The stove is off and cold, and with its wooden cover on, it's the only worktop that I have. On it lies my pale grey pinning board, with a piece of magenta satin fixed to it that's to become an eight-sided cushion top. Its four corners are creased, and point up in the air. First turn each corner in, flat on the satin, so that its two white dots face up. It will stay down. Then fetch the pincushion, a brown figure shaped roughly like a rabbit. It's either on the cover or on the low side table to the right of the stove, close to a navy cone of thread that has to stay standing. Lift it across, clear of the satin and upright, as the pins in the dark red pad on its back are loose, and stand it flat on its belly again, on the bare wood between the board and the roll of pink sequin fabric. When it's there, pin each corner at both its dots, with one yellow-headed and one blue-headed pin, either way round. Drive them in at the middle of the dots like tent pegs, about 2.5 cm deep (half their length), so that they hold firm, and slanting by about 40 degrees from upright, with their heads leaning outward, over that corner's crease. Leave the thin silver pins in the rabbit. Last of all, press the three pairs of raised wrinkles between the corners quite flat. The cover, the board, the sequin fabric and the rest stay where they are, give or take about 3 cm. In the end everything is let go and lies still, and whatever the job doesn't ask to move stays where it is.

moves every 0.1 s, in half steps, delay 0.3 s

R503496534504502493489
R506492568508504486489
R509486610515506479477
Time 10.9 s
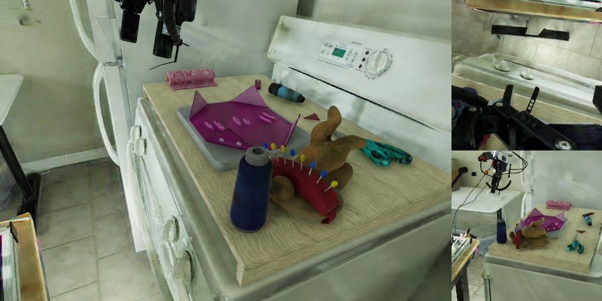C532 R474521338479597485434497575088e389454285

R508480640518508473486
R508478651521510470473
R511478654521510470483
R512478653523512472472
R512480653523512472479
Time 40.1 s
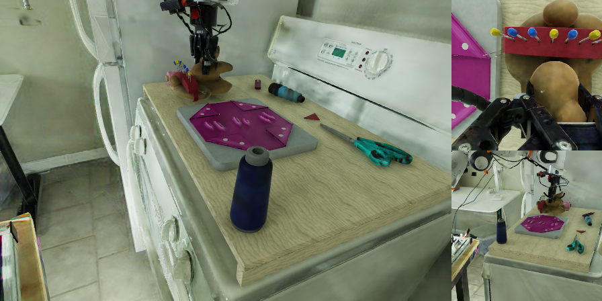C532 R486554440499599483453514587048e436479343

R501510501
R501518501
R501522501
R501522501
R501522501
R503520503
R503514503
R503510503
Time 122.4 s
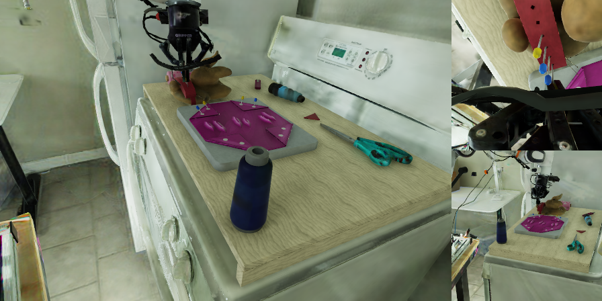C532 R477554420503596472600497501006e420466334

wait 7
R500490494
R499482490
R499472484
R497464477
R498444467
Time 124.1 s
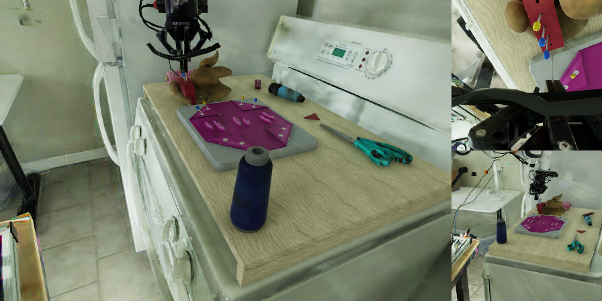C532 R476545416503596473600497500006e419463329

R616516440506442508495
R616520446504442507495
R613518449506440506495
R612514450506440506495
R610512451506438506495
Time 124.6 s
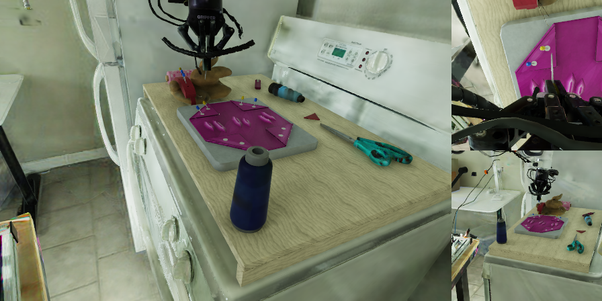C532 R493542405504597477596503527006e421461323

R609510453504438504495
R609510456504440504495
R607510460504440504495
R609512461504440504495
R612510464506440503495
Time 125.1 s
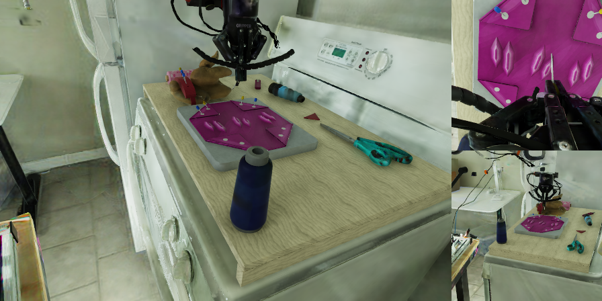C532 R512544394507598483581505559006e425461320

R619512463506440503495
R624512463506440503495
R626522464503448503495
R626532467501454501495
R598546481500466500495
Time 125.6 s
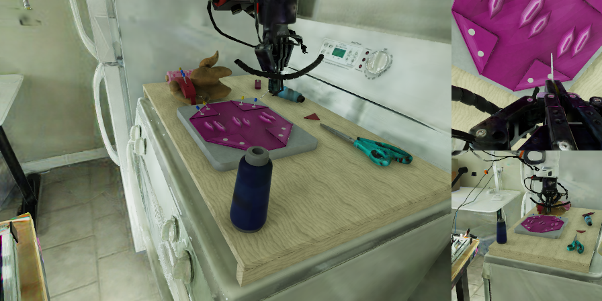C532 R530545384509599490556504583006e429462319

R572556495499476499495
R540552508499484499495
R518542515499488499495
R507532516499492499495
R499526516499492499495
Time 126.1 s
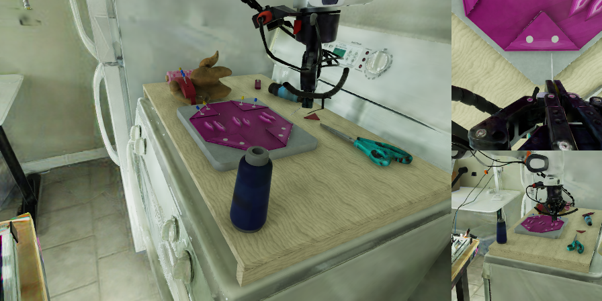C532 R545552377509599494538503593006e437466320

R500518514499492499495
R503514511499494496495
R506510508499494496495
R506508506
R506506503
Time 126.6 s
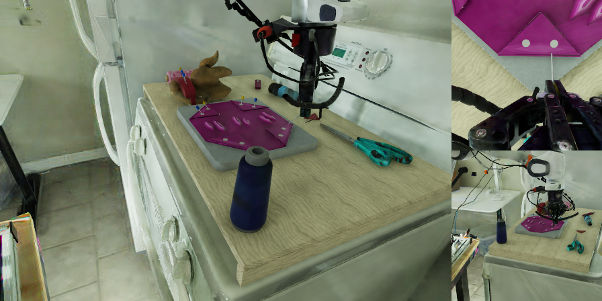C532 R545556379509599494536503593006e438467321

R506504503
R506504503
R506502500
R507502496
R508502494
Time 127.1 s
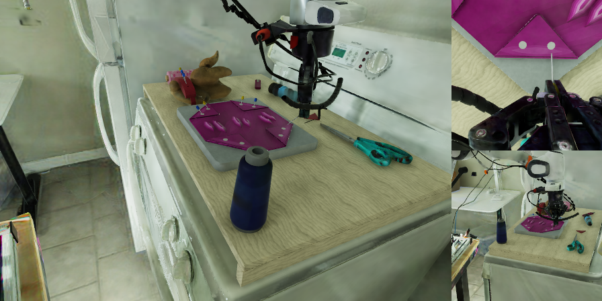C532 R545557380510599494535502594006e438467321

R507502496
R506502497
hold
hold
hold
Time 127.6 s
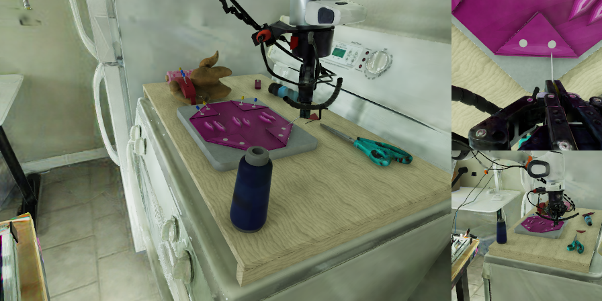C532 R545557379511599494533502594006e438467321

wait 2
R499502504
R494504509
R492508509
R490512507
R492510503
R493508499
R494504497
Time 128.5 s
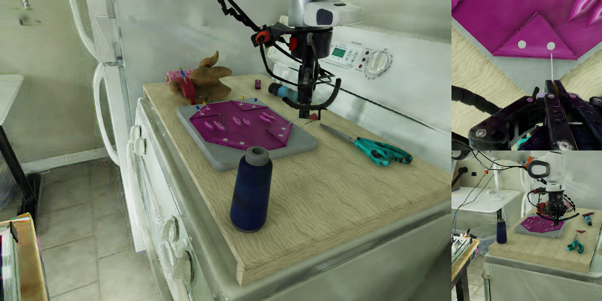C532 R545558380511599493533503595006e438467322

R494504497
R494504497
R494502497
R494500497
R496498499
R496496499
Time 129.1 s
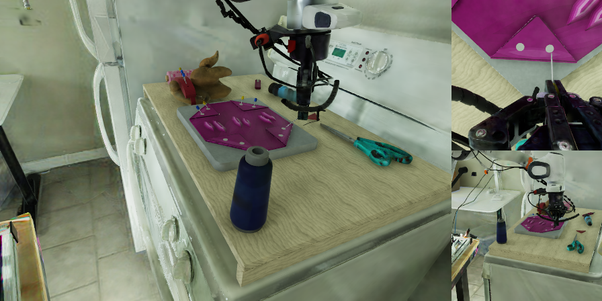C532 R545559381511599493532503595006e438467322

R496496499
R496496499
R496496499
R497498500
hold
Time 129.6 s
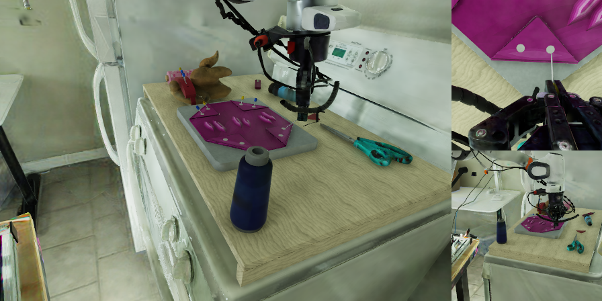C532 R545560380511599493533503594006e438467322

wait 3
R497504503
R494506503
R490512504
R487516504
R484518504
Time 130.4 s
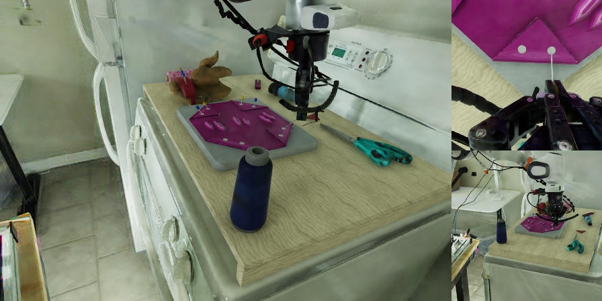C532 R544559380511599493533503594006e438467322

R483520506
R483520506
R482520507
R484516504
R489510503
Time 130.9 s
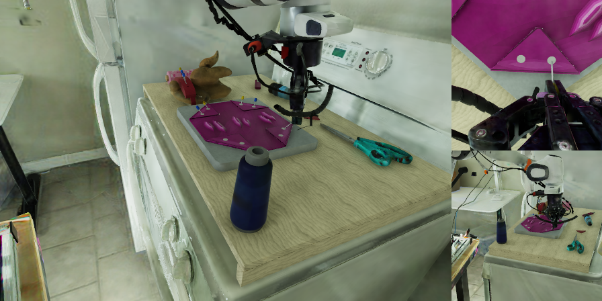C532 R542562381511599493533503594006e437467322

R493504501
R496502501
hold
hold
R499500501500500503514
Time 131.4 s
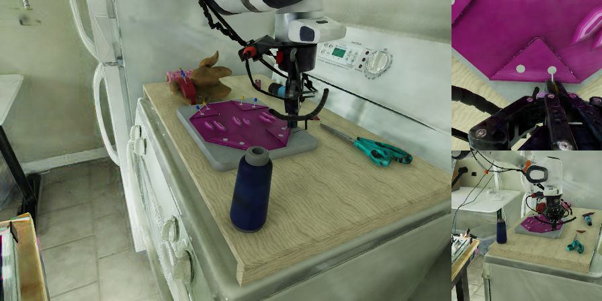C532 R540565382511599493533503594006e437466322

R499500501500500503514
R500500500500500503513
R500500500500500503505
hold
hold
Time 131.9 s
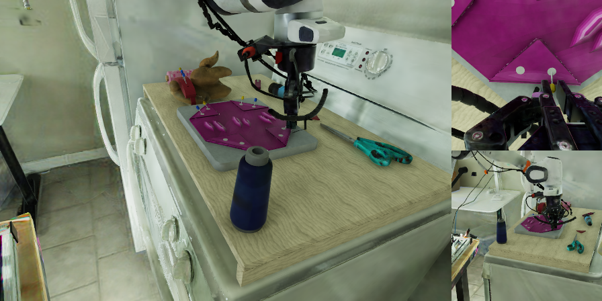C532 R540565382511599493533503594014e437466322

hold
hold
hold
hold
R504498501
R504498501
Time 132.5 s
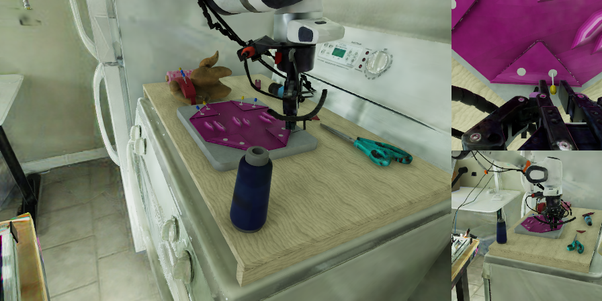C532 R540565382510599493533503594020e437466322

R504500501
R500474503
R497450506
R473424518499508496500
R446406531497518492500
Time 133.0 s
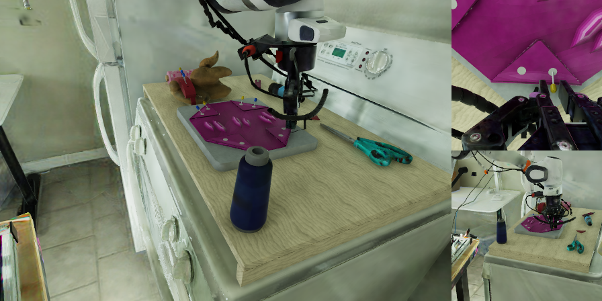C532 R540564382510599493534503594020e437466322

R414418547496532487500
R391434556491540483500
R383462556489546480500
R380482553489548477500
R383494547489550475500
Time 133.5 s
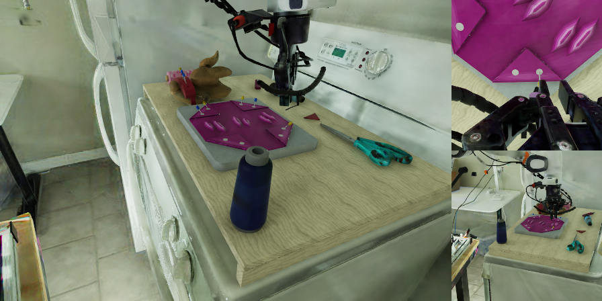C532 R534551388511599492542502591020e432464321

R387496543490552473500
R390494540493552473500
R394490539494550472500
R397486539496550470500
R400482539496548470500
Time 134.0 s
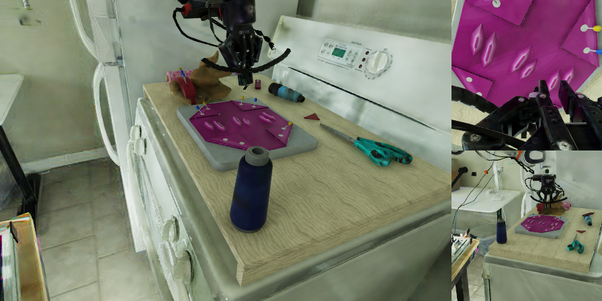C532 R512547401518597482567501574020e424461322

R401480543496548470500
R403476547497546469500
R414476550497540472500
R422478553498534473500
R439492550498526479500
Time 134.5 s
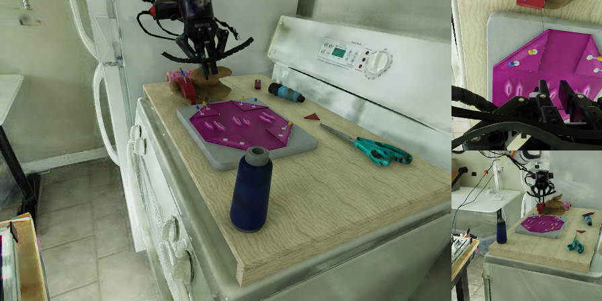C532 R493546410524593473584494553020e418461325

R452504545499520482500
R476520535497512486500
R493532527499508487500
R504526518499504490500
R510516513500504492500
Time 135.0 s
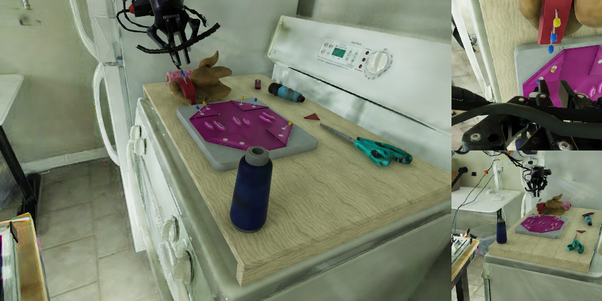C532 R475543418528590466592484535020e415462330

R510506513501502493500
R509500511503500492500
R507498510503500492500
R509500508501500493500
R506502508501500493500
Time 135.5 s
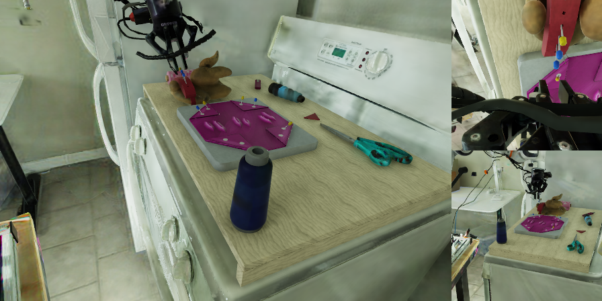C532 R474546420528589464593484533020e415464333

R503502508
R501504507
R500504506
R503502503
hold
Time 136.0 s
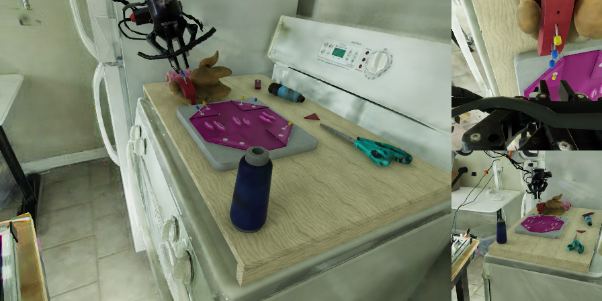C532 R475546421531588464593481533020e415464333

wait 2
R501510501
R501516504
R501520504500502500500
R500522506
R501522507
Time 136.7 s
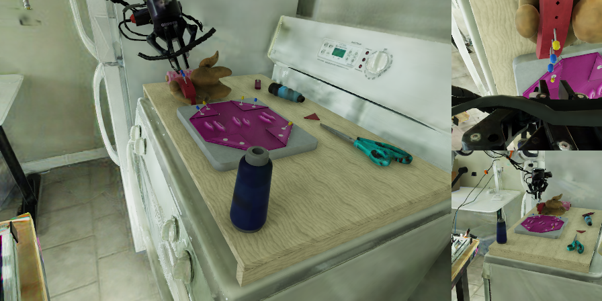C532 R475546422532588465592480533020e415464333

R501518504
R501516504
R503514506
R501510504
R500506503
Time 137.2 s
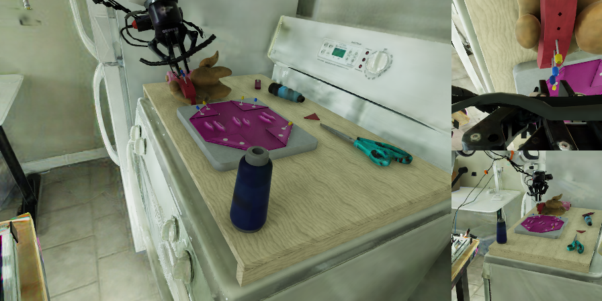C532 R475550423532588465592480532020e416465335

hold
hold
hold
hold
R501500501500502500481
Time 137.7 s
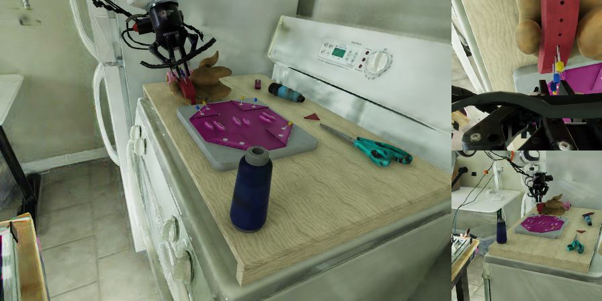C532 R475552423532588465592480532020e416466336

R500500500500500500481
R500500500500500500483
R500500500500500500493
R500500500500500500495
R500500500500500500495
R500500500500500500495
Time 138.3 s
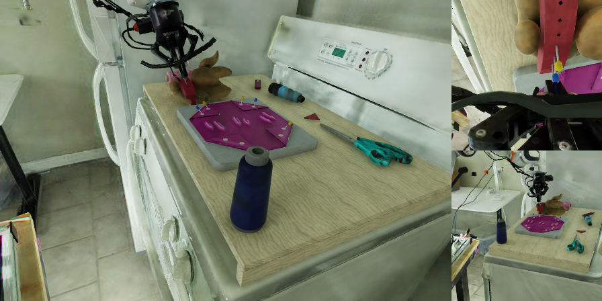C532 R475552423532588465593480532006e416466336

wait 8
R499490496
R497480492
R496470487
R494460480
R491436469
R489416458
R525428435497486511495
R560448416497472520495
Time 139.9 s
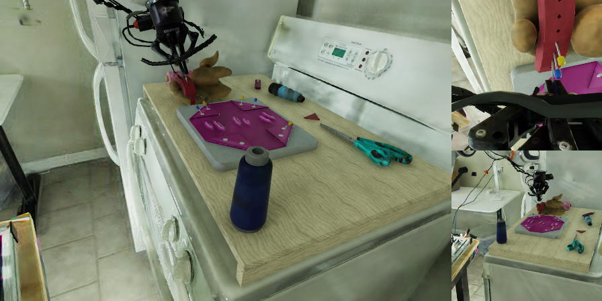C532 R476549424532588466593479531006e416465335

R594480399497462525495
R610508389500458531495
R611524391503452531494
R606530393504450533495
R599526398506448531495
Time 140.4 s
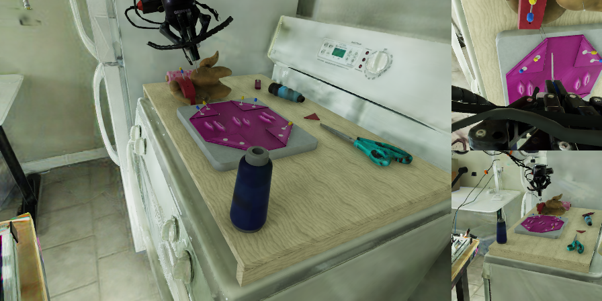C532 R486539415531590468589484542006e416462328

R594522402507446530495
R593516406509446528495
R592514411510446527495
R592510413510444527495
R593510418511444525495
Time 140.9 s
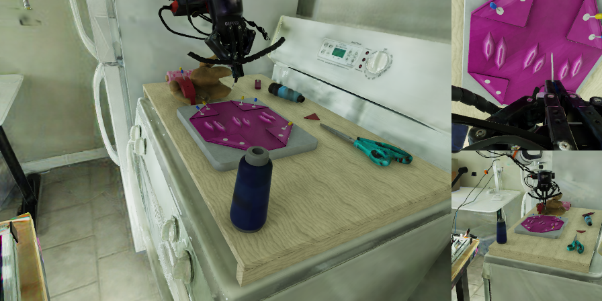C532 R512543397523594477575498566006e421460320

R594514422511448523495
R599520429510452521495
R596528440509460517495
R593536449509466514495
R566546470507476510495
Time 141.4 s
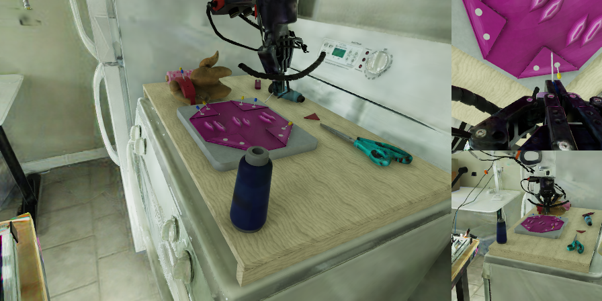C532 R529545381516598487553503585006e425460316

R541552484504482507495
R513548501504488504495
R494538511504492504495
R483528514504494504495
R476524513506496503495
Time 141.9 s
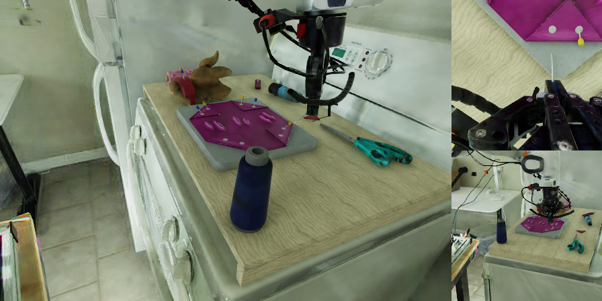C532 R545551369511599492537504593006e434463317

R476516510506496503495
R477512506506496503495
R479506504504498504495
R480504503504498504495
R480502503506498503495
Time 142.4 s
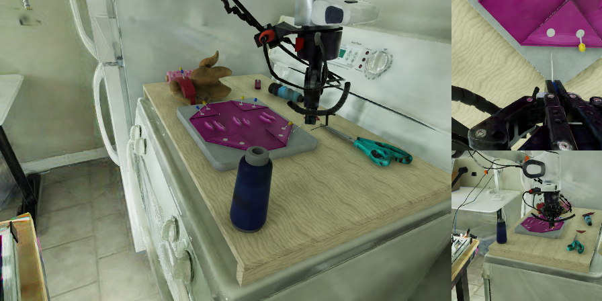C532 R546557370510599492535504594006e436465319

R480502503506498503495
R482502501
R484498499
R490496496
R496496496
